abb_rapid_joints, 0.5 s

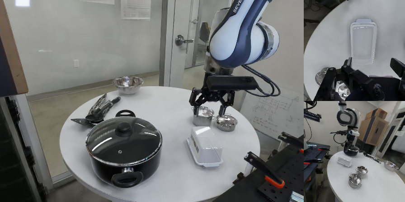R joints 35 7 -25 -158 13 165 28, 393 50 166, 2 2 -100, 49 87 3, 81. Camera 33 541 504, 74 -51 -44, -56 -83 2
MoveAbsJ [34.6,7.4,-24.8,-157.5,12.8,165.4,28.1], vmax, fine, tool0;
g_MoveTo 81.4;

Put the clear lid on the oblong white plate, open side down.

MoveAbsJ [35.6,7.1,-25.7,-157.8,9.9,164.4,30.8], vmax, fine, tool0;
g_MoveTo 81.8;
